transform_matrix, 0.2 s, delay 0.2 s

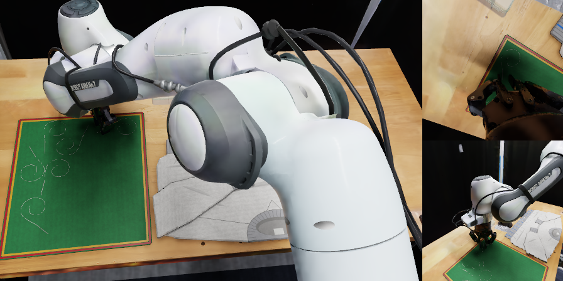R 625 375 26, 0 1 -100, -85 -53 -1, 24. Camera -8 214 856, 57 -10 -81, -6 -100 8
matrix: 0.531 -0.847 0.003 0.625 -0.847 -0.531 0.014 0.375 -0.010 -0.010 -1.000 0.026; gripper: 0.024

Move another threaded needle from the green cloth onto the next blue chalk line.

matrix: 0.565 -0.825 0.000 0.630 -0.825 -0.565 -0.003 0.376 0.003 0.002 -1.000 0.021
